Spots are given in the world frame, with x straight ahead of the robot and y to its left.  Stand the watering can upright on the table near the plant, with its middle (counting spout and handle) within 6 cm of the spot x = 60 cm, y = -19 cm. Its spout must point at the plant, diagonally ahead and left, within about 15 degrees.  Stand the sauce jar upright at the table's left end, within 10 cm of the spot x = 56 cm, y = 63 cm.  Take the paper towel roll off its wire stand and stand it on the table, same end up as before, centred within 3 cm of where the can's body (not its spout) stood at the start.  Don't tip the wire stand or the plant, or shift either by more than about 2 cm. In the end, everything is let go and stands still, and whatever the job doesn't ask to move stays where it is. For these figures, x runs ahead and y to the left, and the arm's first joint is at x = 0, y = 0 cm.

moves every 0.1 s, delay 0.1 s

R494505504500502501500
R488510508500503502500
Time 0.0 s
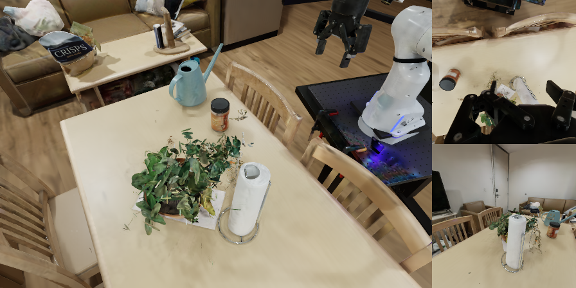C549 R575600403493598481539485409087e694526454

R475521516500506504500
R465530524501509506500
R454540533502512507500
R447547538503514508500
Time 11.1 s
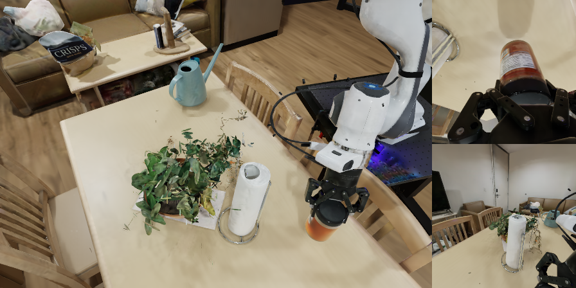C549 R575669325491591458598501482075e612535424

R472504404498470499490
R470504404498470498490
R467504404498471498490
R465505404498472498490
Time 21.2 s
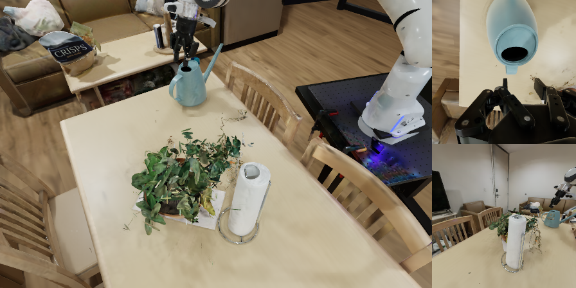C549 R466654485478593471574496433052e595569476

R479533493502498504500
R482529497502499504500
R483527499502499504500
R485524500502499504500
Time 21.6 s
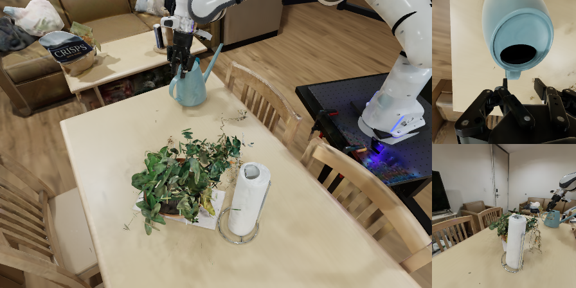C549 R462665480479593470575496434052e590577474

R486522500502499504500
R488516502502500504500
R489511504502500504500
R491506505502500504500
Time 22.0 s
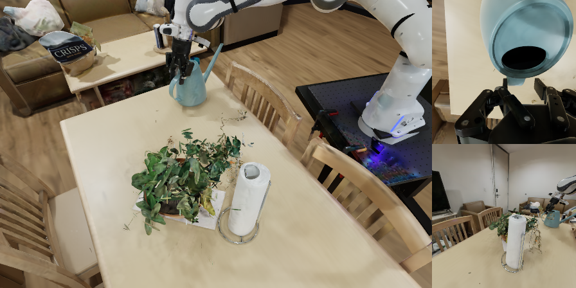C549 R460670479479593470575496434052e589581473

R492503505502500503500
R493502505502499503500
R493502505502499503500
R494503504502499503460
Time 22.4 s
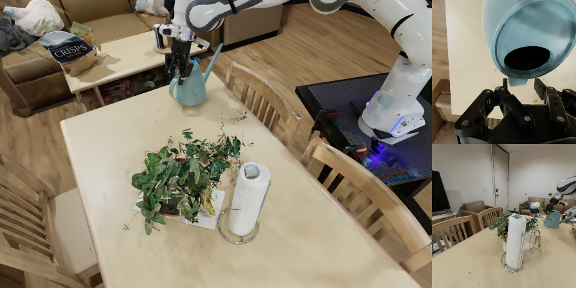C549 R460670480478593471575497434052e588583473

R495504503501500503460
R497503502501500502460
R498501501500500501460
R500499500500500500471
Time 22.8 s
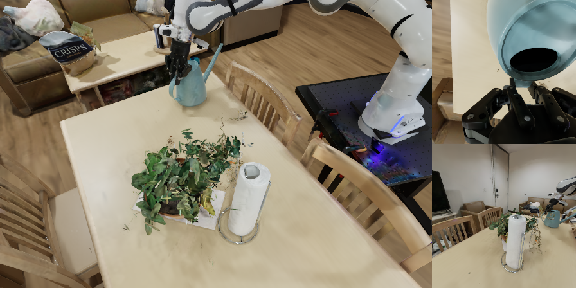C549 R458671481476593472575500434027e588583473

R500498500500500500472
R500489500500500500472
R500480500500500500472
R500472500
R501467499
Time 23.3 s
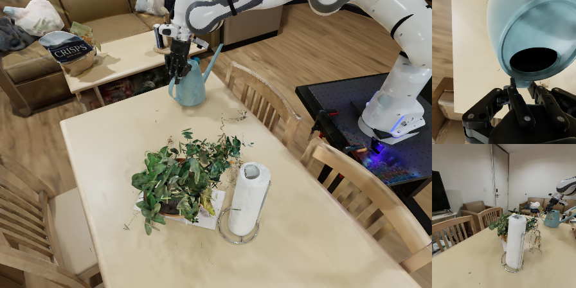C549 R457670481475593472575500434027e588583472

R504471498
R506478497
R509485496499499497490
R510489496498499497490
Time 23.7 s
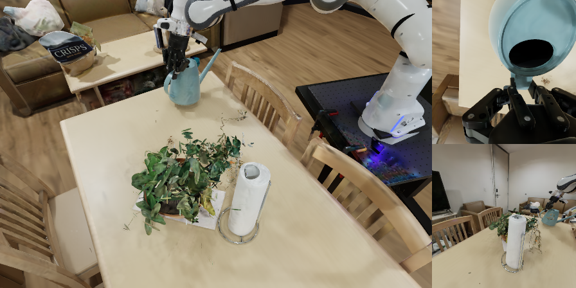C549 R456665482473592473575503434027e588582472

R510491496498499497490
R510491496498499497490
R509491496498500497490
R507492497
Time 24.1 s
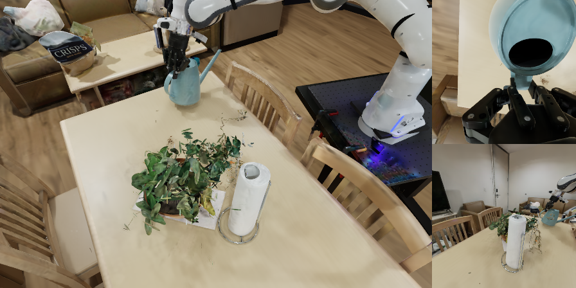C549 R457664481474593472576501435027e588581472

R505495498
R504498498
R502500498
R501501498
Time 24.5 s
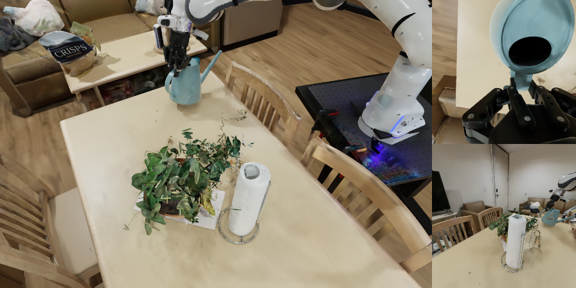C549 R459662481476593471576500435027e589579473

hold
hold
R498500500
R498501501
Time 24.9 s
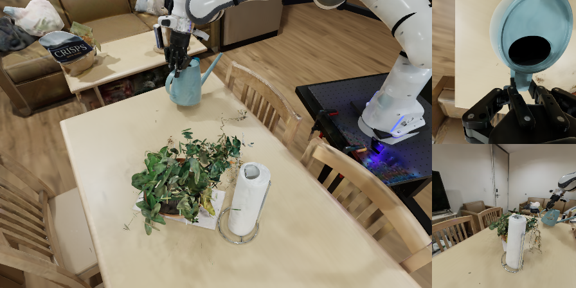C549 R459662480476593471576499435027e589578473

R498501501
R498501501
R498501501
R498501501
R498501501
R498501501
R498501500
R498501500
hold
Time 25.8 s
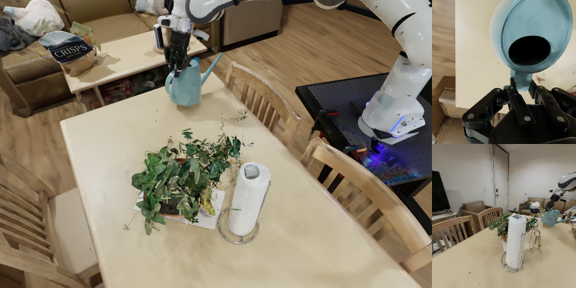C549 R459662480476593471575499434027e589578473

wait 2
R501501500501503500490
R504500501501507500490
R510499501501515500490
R517498502501521499490
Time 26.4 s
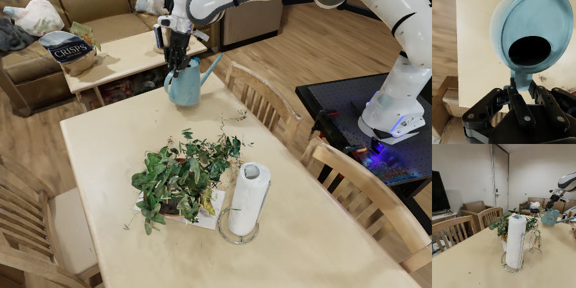C549 R457662481473592472572500431027e590577473

R526496501500527497490
R534496500500531496490
R538495500500534496490
R540494500501535496490
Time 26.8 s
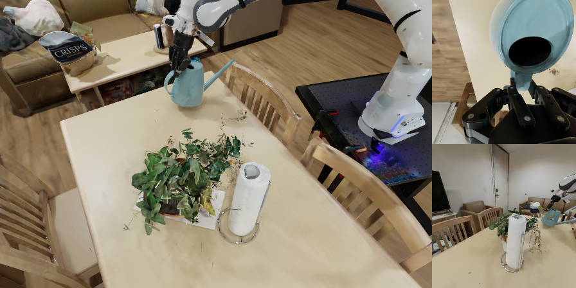C549 R459662482466592480551500414027e593568472

R540493499501535496490
R539491498501535496490
R537490496501535497490
R535489496501536497490
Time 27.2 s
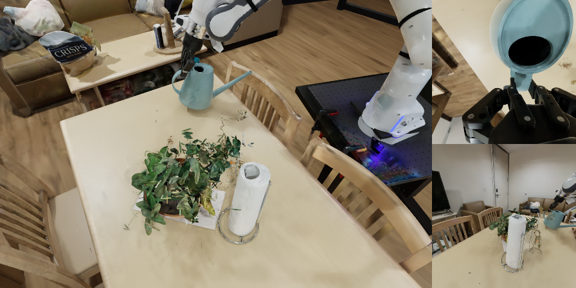C549 R468662483463593493516499401027e597556467

R533489495500536498490
R532489494500535498490
R531489494500535499490
R530490494501535499490
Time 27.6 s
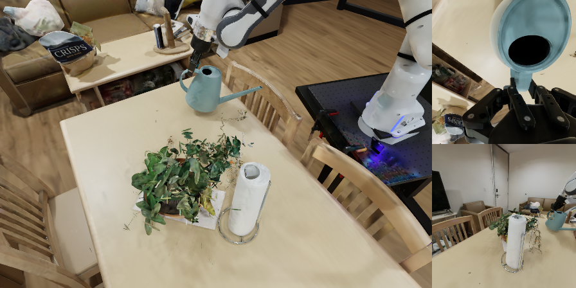C549 R476661484465593507478499402027e599548457

R529491493501534499490
R528492493501534498490
R528493493501533498490
R528494494501533498490
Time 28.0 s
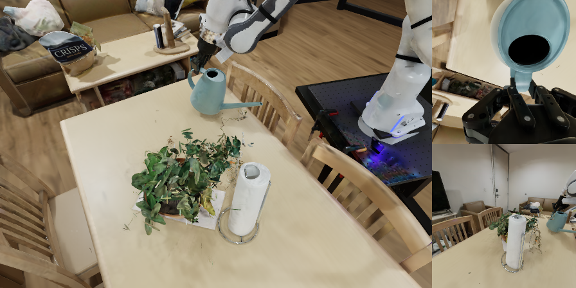C549 R484660484469593518443497418027e601543446

R530495494501533497490
R531495494501534496490
R531495493501534496490
R530494493501534496490
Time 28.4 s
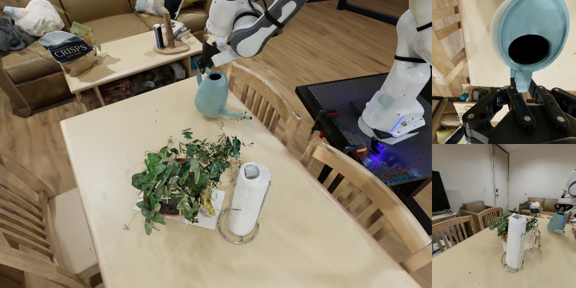C549 R491660485477594527418496444027e603541438

R529494493501534496490
R529494493501533496490
R529494493501533496490
R529494493501533496490
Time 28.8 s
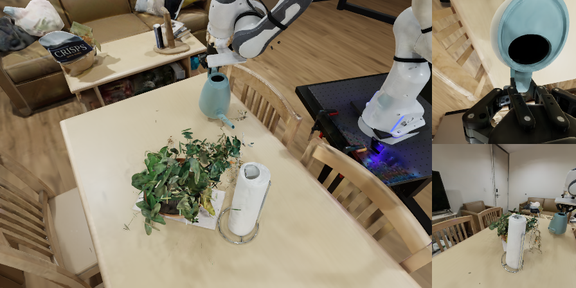C549 R499660484489594532403497478027e604540433

R528497492501533496490
R527499491500532497490
R522510490500527497490
R517520491500521497490
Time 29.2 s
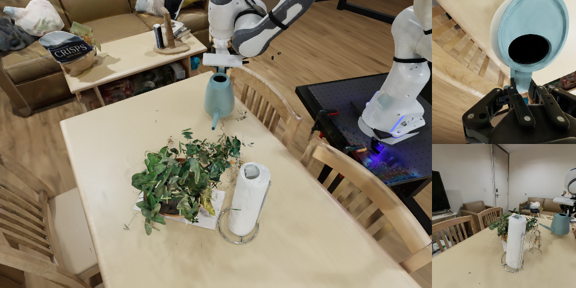C549 R508660485502594533401497512027e604540430

R510523492500513497490
R504523493501506496490
R500523491501502496490
R498524489501500496490
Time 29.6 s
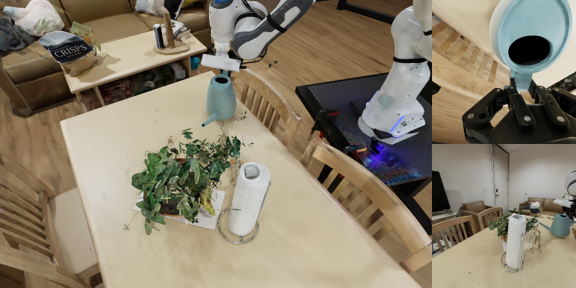C549 R512664485506595531404497528027e603541429

R497523489501499496490
R495520488501498497490
R493516488501497498490
R492512488501497498490
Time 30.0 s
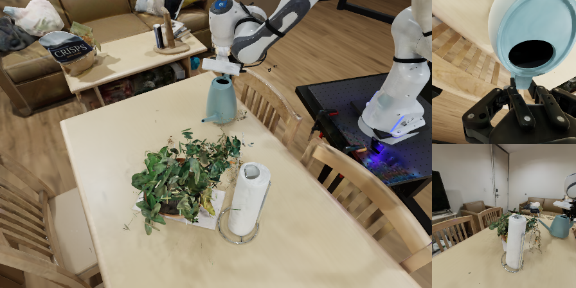C549 R513668485508595531404499529027e602542428

R492510488500497498490
R492509488500497498490
R492508488500497498534
R492507491501498498534
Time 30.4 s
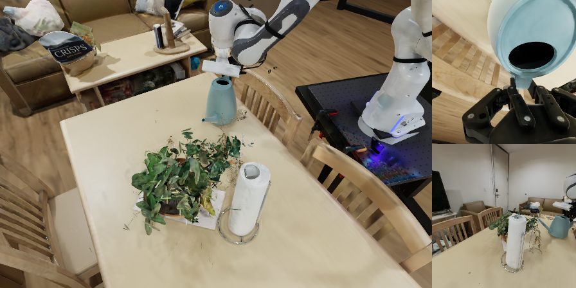C549 R513669484508595531404499528027e601544428

R494505495501499498534
R497502500501500499526
R500498503501500499516
R502496503500501499507
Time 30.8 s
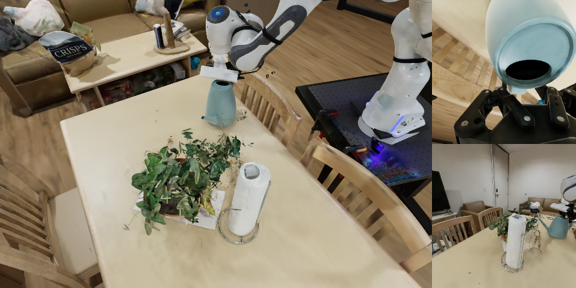C549 R511672482508594532404499526058e599545427

R503495503
R503495503
R503497501
R503498500
